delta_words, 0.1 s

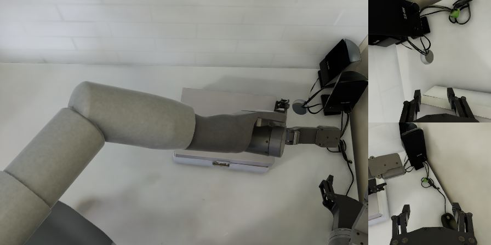R 328 906 165, 32 59 75, 92 0 -39, 72. L 236 1024 357, 36 82 45, -10 51 -86, 46. Camera 1119, 0 95 32, 100 0 0

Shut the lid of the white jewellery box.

R open 1 L left 12 down 1 near 1 tipaway 0 open 1
